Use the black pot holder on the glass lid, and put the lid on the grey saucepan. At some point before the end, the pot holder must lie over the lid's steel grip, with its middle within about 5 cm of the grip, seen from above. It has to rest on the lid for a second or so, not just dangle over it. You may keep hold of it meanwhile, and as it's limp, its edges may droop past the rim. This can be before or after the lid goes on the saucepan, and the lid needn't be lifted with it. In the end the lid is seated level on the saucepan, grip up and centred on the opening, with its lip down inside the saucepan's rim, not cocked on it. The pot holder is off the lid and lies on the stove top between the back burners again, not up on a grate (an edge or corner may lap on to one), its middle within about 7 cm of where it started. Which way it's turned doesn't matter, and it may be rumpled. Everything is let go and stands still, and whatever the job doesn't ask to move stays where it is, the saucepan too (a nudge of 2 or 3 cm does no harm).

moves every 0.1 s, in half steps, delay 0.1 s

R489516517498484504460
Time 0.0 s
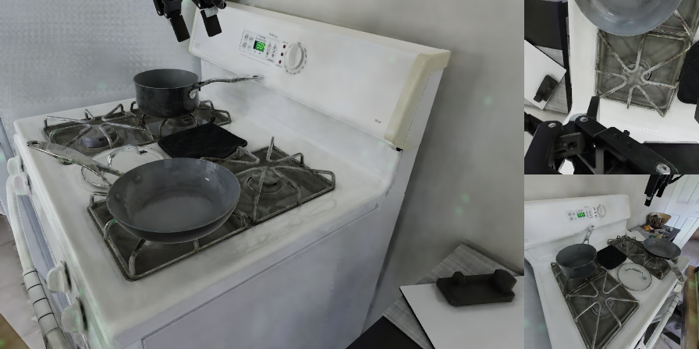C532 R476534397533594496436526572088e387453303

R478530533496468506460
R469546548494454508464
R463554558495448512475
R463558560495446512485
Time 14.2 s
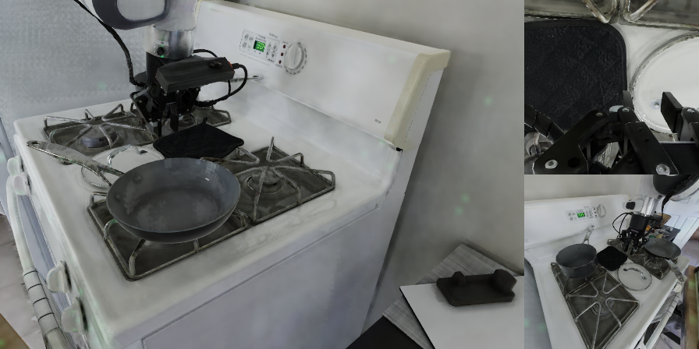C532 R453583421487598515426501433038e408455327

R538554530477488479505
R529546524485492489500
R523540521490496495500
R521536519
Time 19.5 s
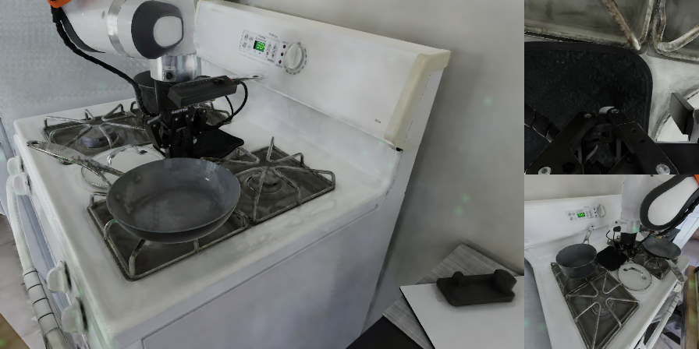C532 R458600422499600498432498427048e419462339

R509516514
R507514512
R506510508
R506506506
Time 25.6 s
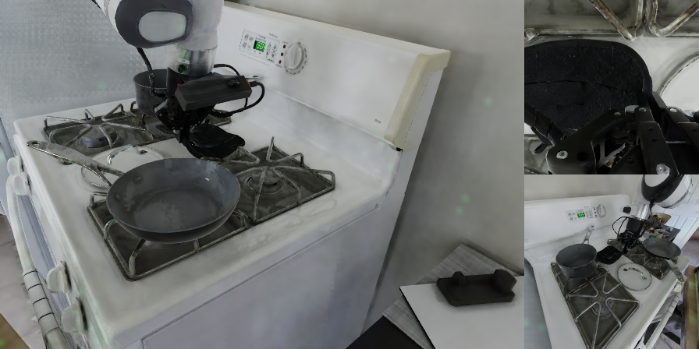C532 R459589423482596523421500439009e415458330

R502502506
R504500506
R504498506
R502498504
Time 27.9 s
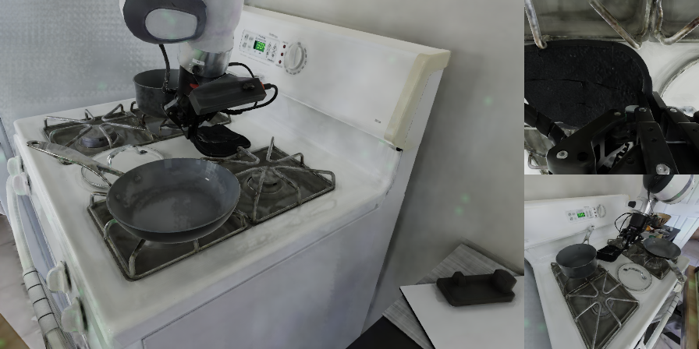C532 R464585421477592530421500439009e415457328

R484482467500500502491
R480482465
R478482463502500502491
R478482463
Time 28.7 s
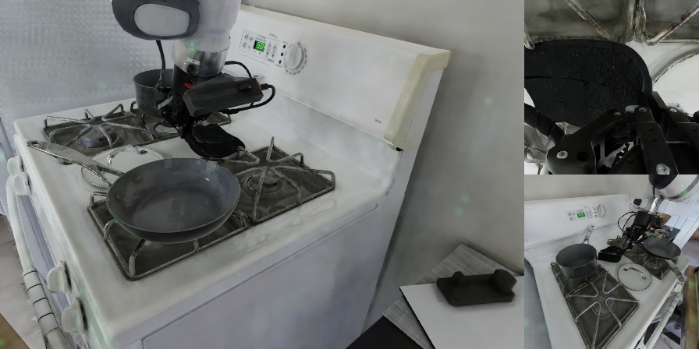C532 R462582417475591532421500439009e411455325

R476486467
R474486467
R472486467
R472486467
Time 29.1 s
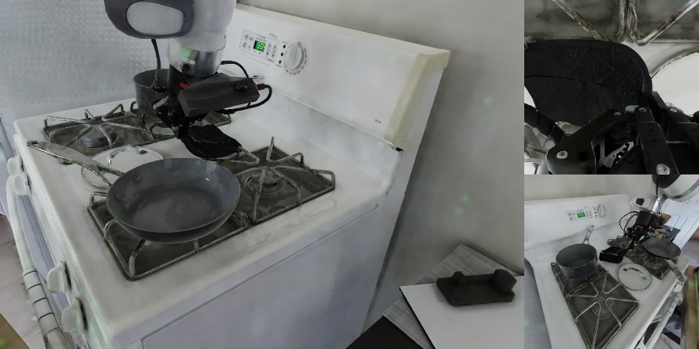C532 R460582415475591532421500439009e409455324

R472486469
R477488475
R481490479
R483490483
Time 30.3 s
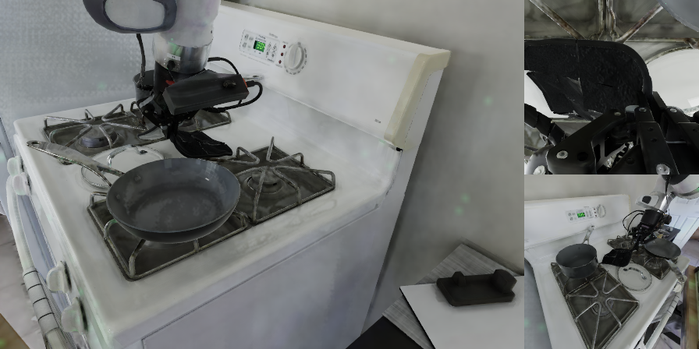C532 R456580411476592532421500439009e403453320

R502504502
R502504504
R502504504
R502504504
R502504504
R502504504
R502504504
R502502504
R502502504
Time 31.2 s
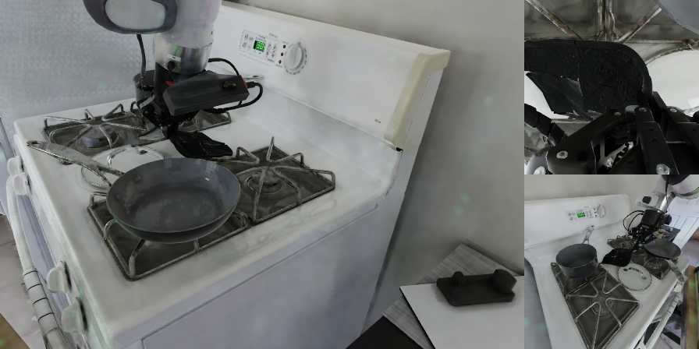C532 R456580410475592532421500439009e403453320

R504500504
R504500504
R504498504
hold
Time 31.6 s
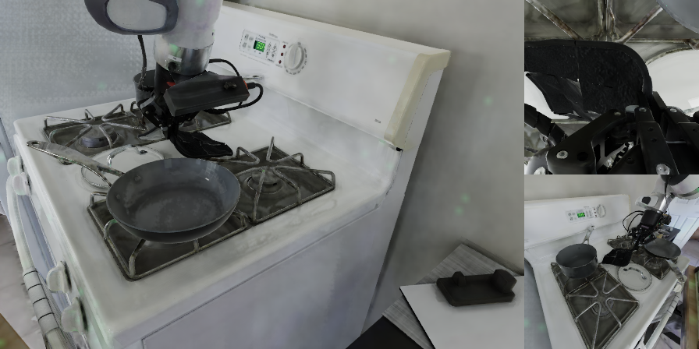C532 R456580411475592532421500439009e404454321

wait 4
R494500496
R490498493
R483496491
R479496487
R475494483
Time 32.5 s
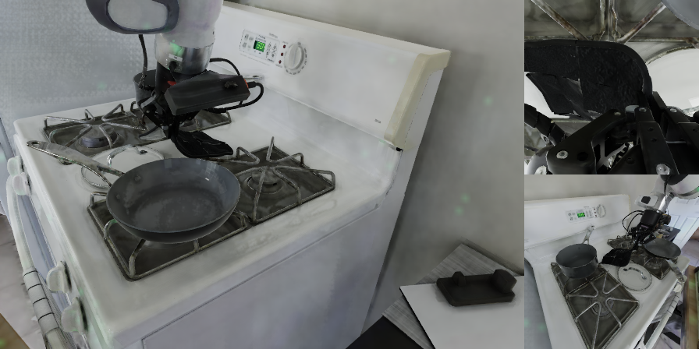C532 R456580411475592532421500439009e404454321

R471492482
R473490481
R473488479
R471486478
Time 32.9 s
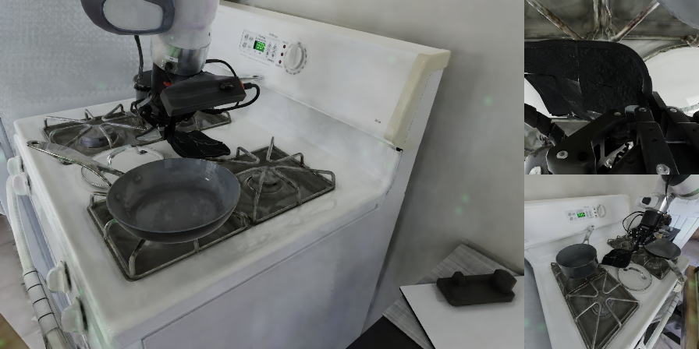C532 R454580411475591531421499438009e403453320

R471486478
R469486478
R467486478
R467486476
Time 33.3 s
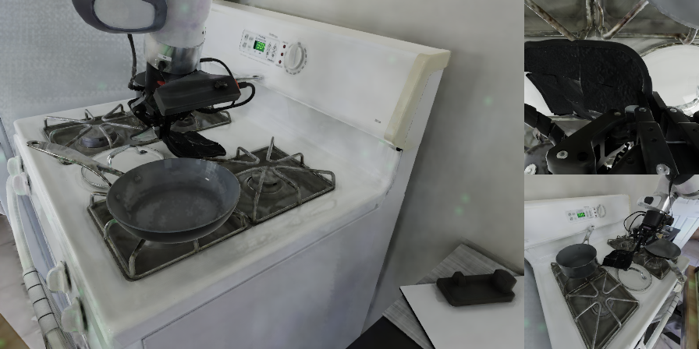C532 R452580410475591532421500438009e401453319

R469488478
R471488478
R469488478
R467490478
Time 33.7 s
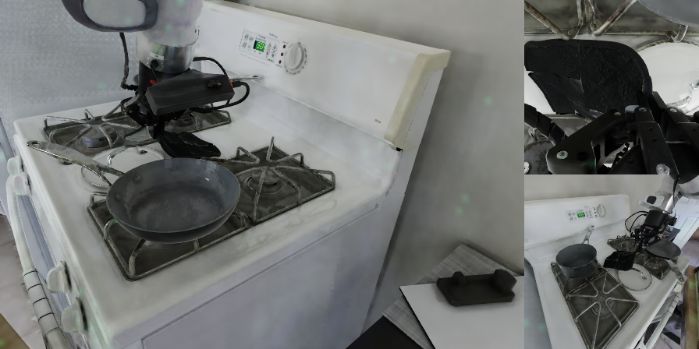C532 R450579408475591532421500438009e398453317

R467490478
R467490478
R500500500
R500500500
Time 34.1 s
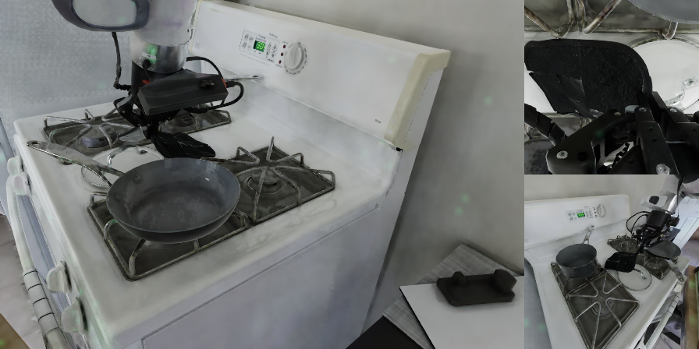C532 R447579407475591532421500438009e396453316

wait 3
R506498496
R510496493
R513492489
R517490487
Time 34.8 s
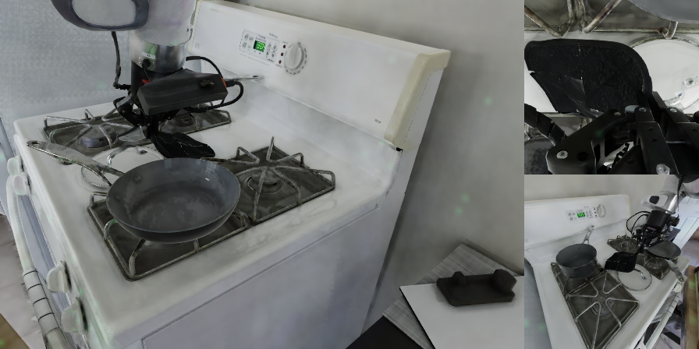C532 R448579407475591532421500438009e396453316

R517488485
R517486481
R513486481
R511484479
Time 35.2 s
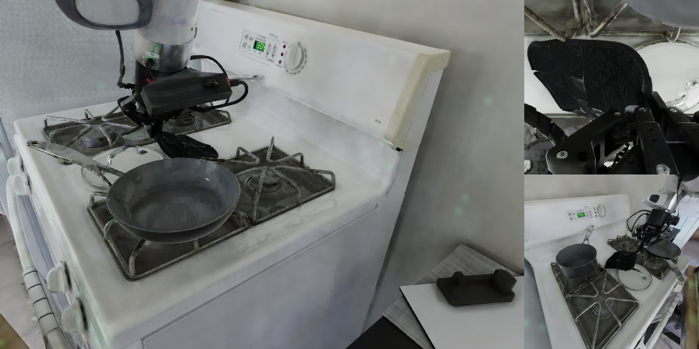C532 R450578407476591533420500440009e396453316

R511480477
R511478475
R510476471
R510476469
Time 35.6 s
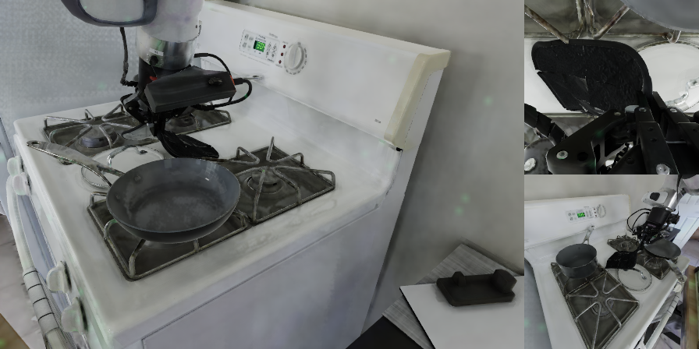C532 R452576406475591533420500440009e396453315

R508476470
R508478470
R504482472
R503486476
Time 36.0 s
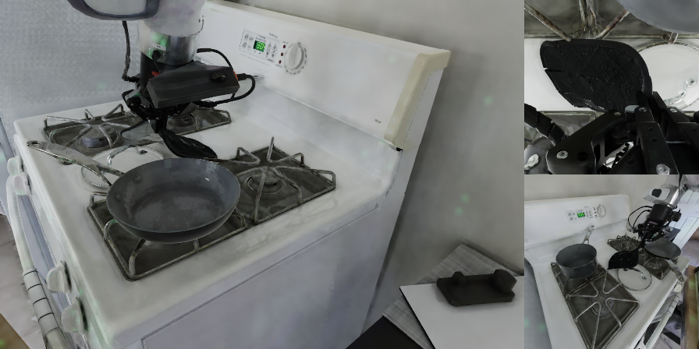C532 R453574405475591533420500440009e395452314

R501490476
R501492478
R501494478
R501494478
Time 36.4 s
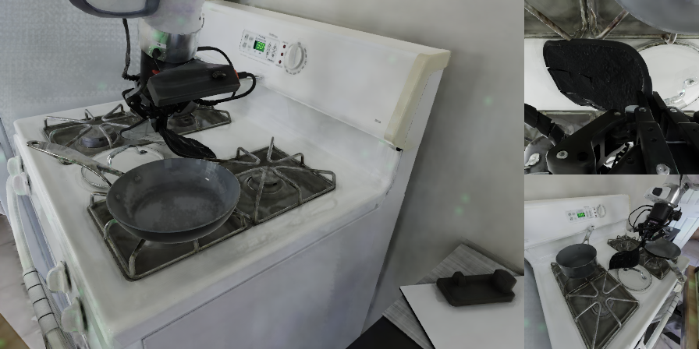C532 R453574405475591533420500440009e395452314

R501494480
R499494486
R497498490
R496502494
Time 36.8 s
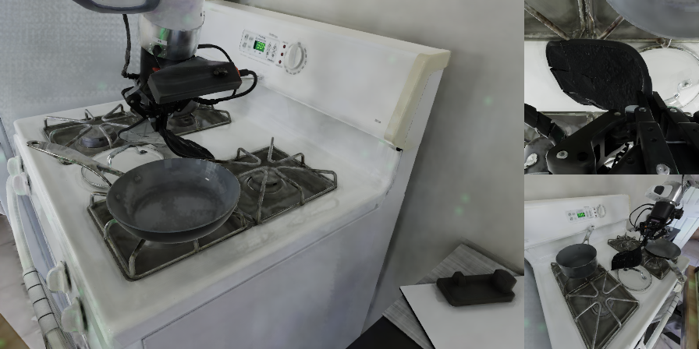C532 R453572403475591532421500439009e394452313

R498504496
R498504498
hold
hold
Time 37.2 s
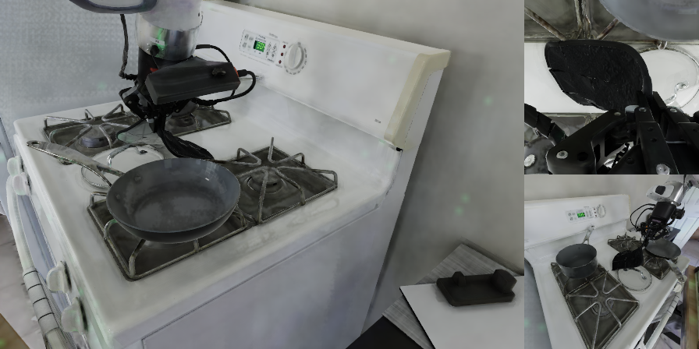C532 R453573402475592532421500439009e393452312

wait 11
R480480509
R461460516
R435454526
R412452531
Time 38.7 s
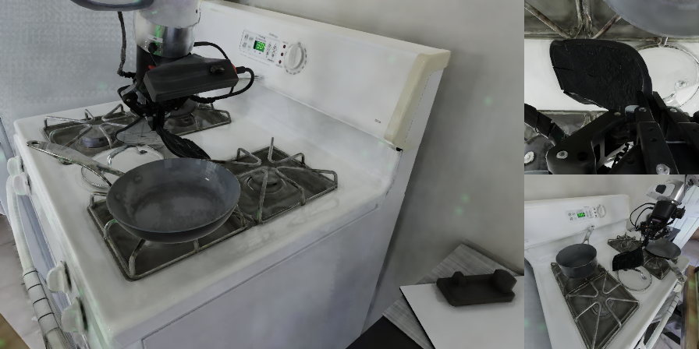C532 R452571403476592532421501438009e391452312

R398468534
R392482532
R393504524494502502491
R399520515490504497491
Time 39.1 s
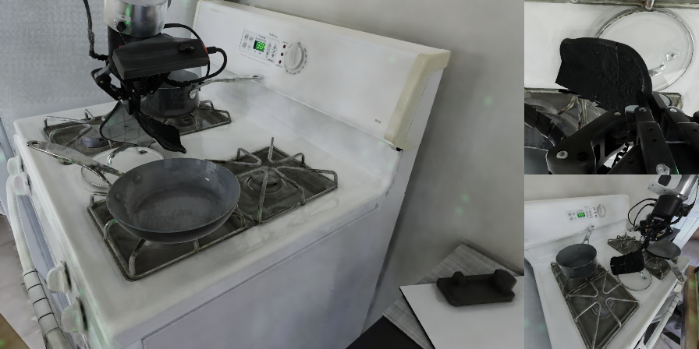C532 R439567408476592530423501437009e385453308

R420542496481506487491
R435560479475506479491
R458568466471506476491
R476566463471506478491
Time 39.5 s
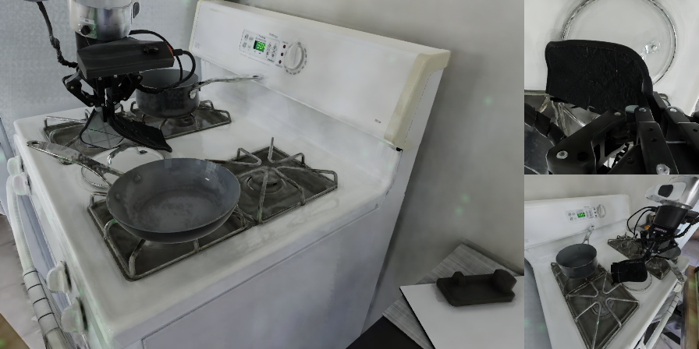C532 R427573408482596521423499437009e381454307

R488556467475506479491
R499538478483506487491
R503534486487506489491
R505532490488506493491
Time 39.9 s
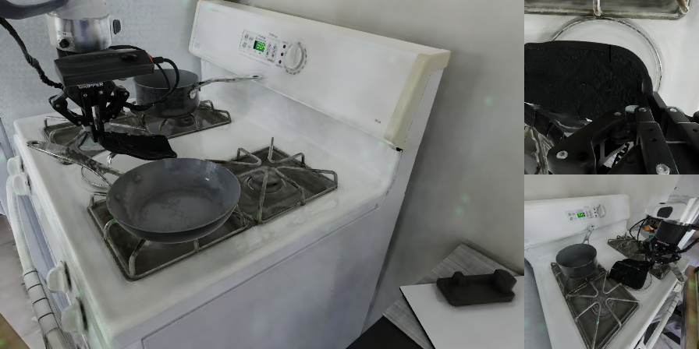C532 R424581403492599510422500437009e379454309

R506532492488506493491
R504530494490504495491
R502528496492504494491
R502526494492504494491
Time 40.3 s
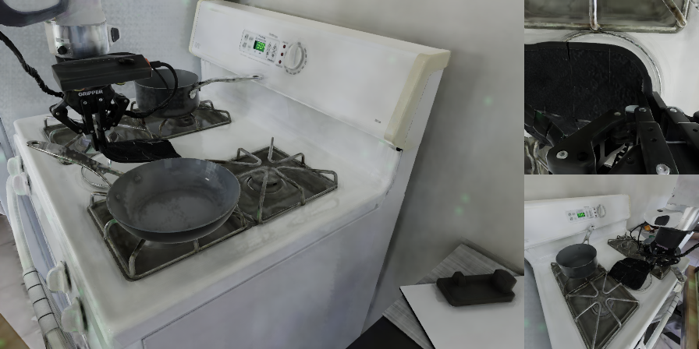C532 R425584401496600505422500437009e379454311

R502526494492506494491
R502526494492506494491
R500520498494504496491
R500516500496504498491
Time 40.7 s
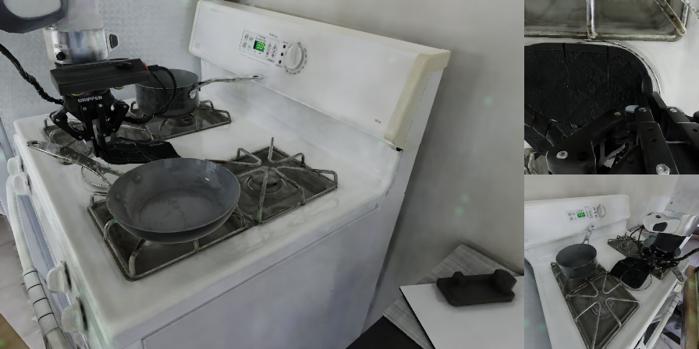C532 R425587399500600501422501437009e380454312

R500510502
R500508504
R500508504
R500508504
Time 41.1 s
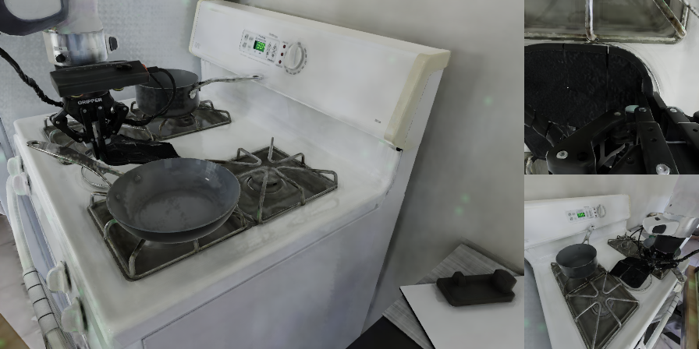C532 R425588399500600500422501437009e380454313

R498506504
R498504504
R500500504
R500498504
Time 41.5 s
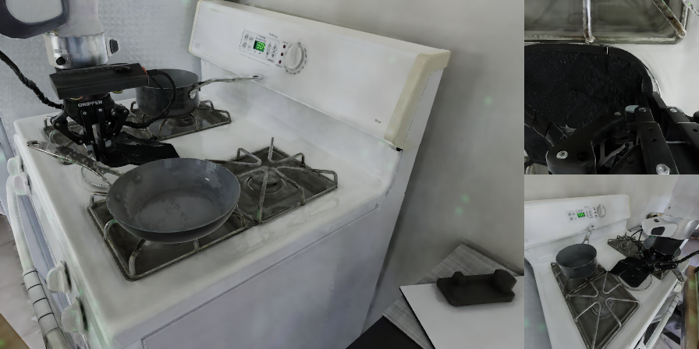C532 R425589399500600500421500439009e381454314

R500498504
R500498504
hold
hold
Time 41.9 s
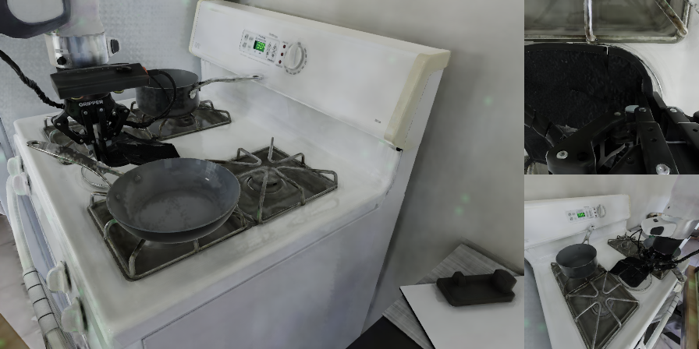C532 R426589400500600500421500439009e381454314

hold
hold
hold
hold
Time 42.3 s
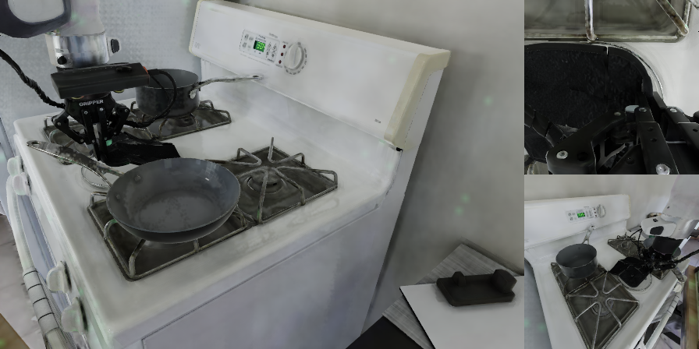C532 R426588400500600500421500439009e381454314

hold
hold
hold
hold
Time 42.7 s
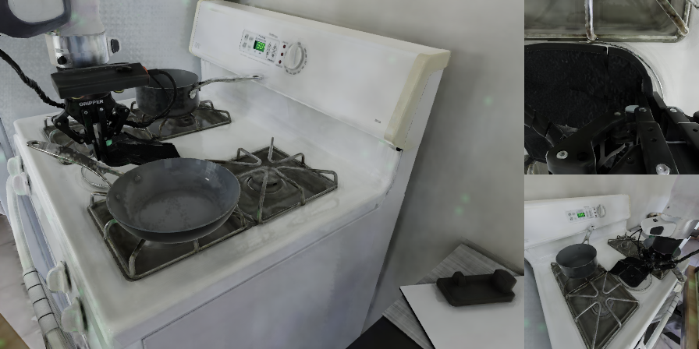C532 R426588400500600500421500439009e381454314

hold
hold
hold
hold
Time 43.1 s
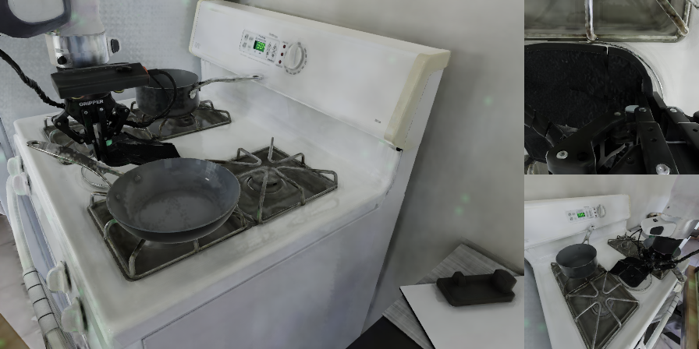C532 R426588400500600500421500439009e381454314

hold
R500494498
R502488496500500502491
R504482496
R506476496502500504491
R508472494
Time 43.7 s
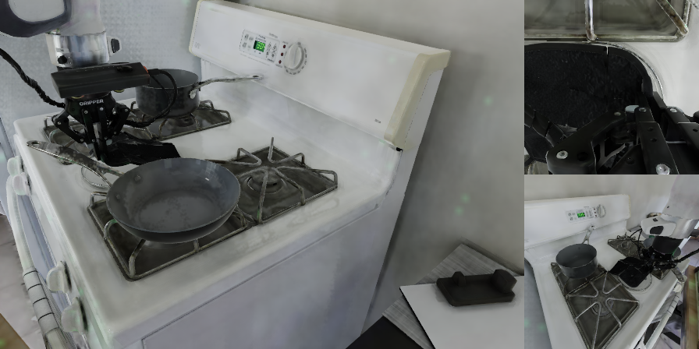C532 R426588400500600500421500439009e381454314

R506470492504498504491
R504470492506498506491
R502470492508498506491
R500470494510498507491
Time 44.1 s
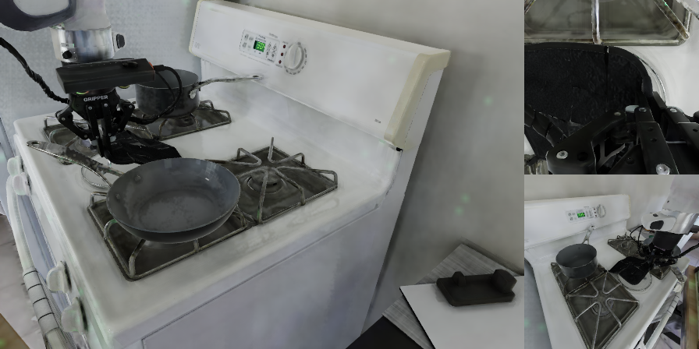C532 R428586400499600501420500440009e381454313

R498470492510498507491
R498470492510498507491
R497472490510498507491
R497474490510498507491
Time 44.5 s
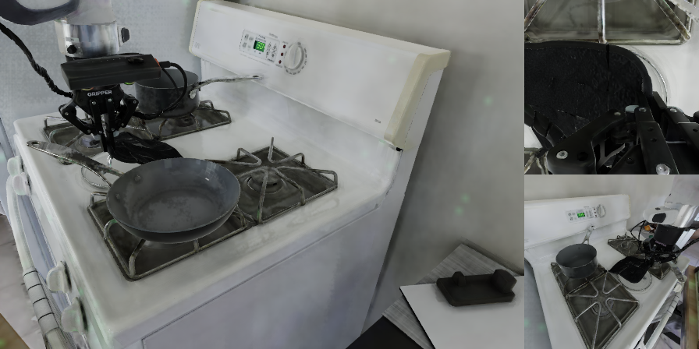C532 R430583400496600504420500440009e380454311

R499476490511498509491
R501478488513498509491
R501480490513498509491
R501480490512496507491
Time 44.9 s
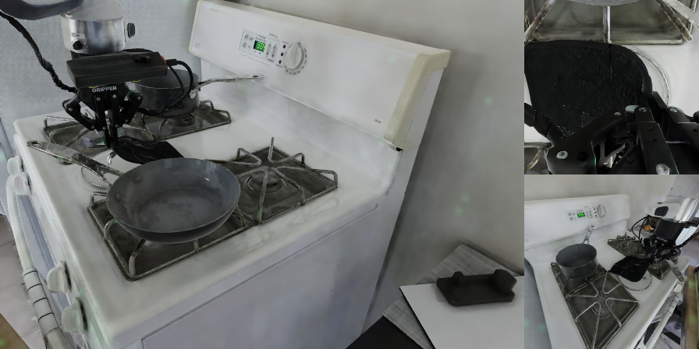C532 R432581399493599508420499440009e380454310

R499480490510496507491
R497482490510496507491
R500482492513498509491
R502484494513498509491
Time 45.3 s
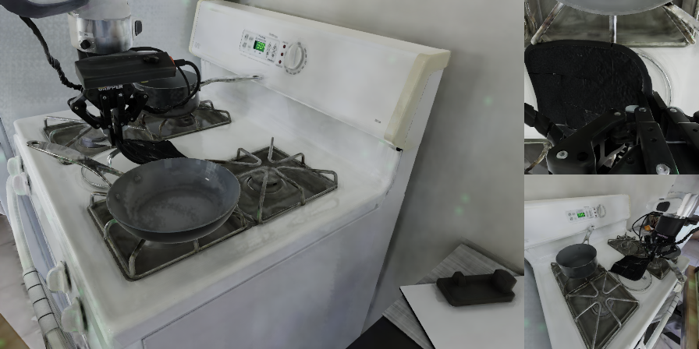C532 R434579399491599511420499440009e381454309

R502484496513498509491
R502484496513498509491
R500486498513498509491
R502488502513498509491
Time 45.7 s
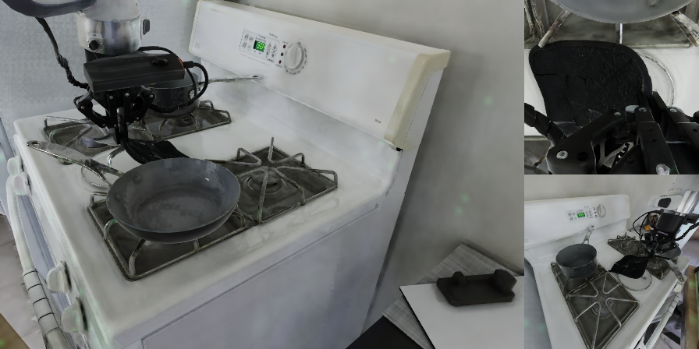C532 R437578398488598515420499440009e382454308

R502490504513496509491
R502490506513496509491
R504492508513496509491
R505494510513498511491
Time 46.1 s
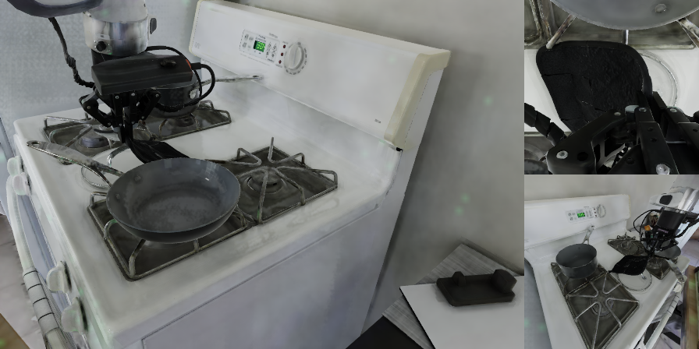C532 R439577398486597518420500440009e382453308

R505496512513498511491
R505496516513498511491
R505498518513498511491
R507498520515498511491
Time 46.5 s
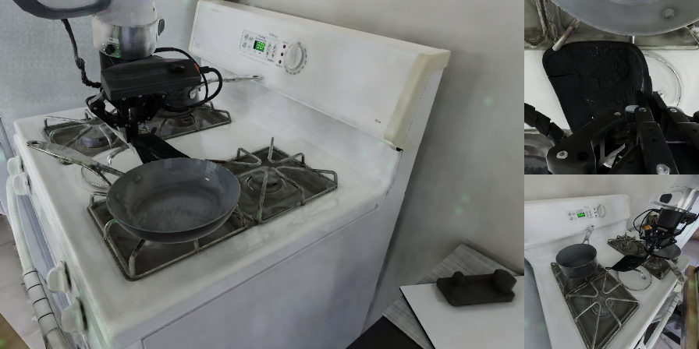C532 R442577398483596522420500440009e385453308

R507498520515496511491
R509498520515496511491
R509498520513498511491
R503496518511498509491
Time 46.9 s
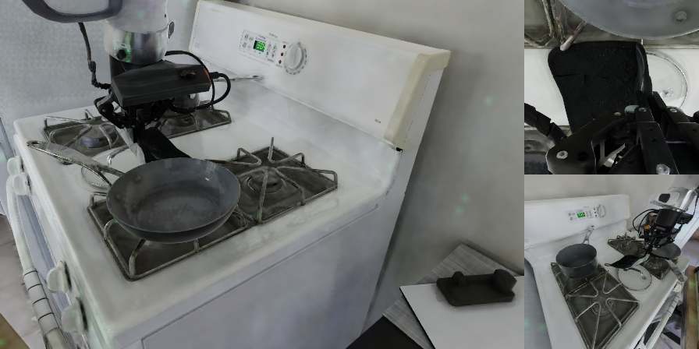C532 R444577399481595525420500440009e387453309

R497496516508498508491
R491496515508496506491
R489494513508496506491
R489494511508498506491
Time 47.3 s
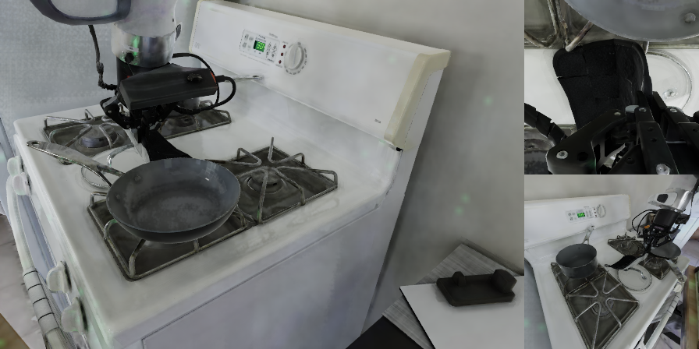C532 R446577400479594527420499440009e390453310

R489494511506498506491
R490496509504498504491
R494496506
R496498504
